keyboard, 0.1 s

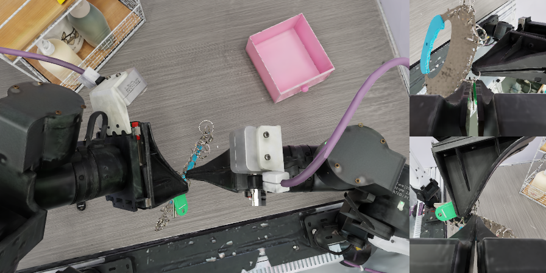R -16 423 26, -99 10 -2, -2 1 100, 2. L -41 419 14, 69 69 23, 72 -69 -8, 4. Camera 764, 0 98 18, 100 0 0

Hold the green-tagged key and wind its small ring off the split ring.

R> e1 x2 L> i1 x4
